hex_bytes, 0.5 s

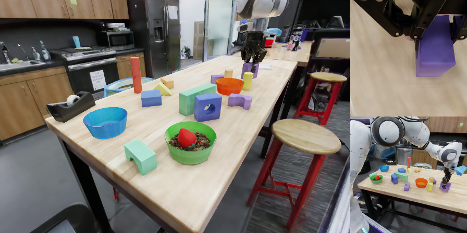R 376 204 866, 3 100 0, -46 2 89, 36. Camera 276, -1 48 88, 100 2 0

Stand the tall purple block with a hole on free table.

8027F97FF80B81280FFF0
